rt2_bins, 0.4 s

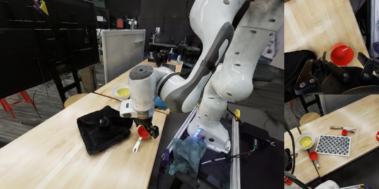R 220 261 31, 3 -24 -97, -99 12 -6, 89. Camera 32 588 474, 48 -71 -52, -80 -60 8

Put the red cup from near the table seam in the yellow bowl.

0 128 128 128 127 126 129 115
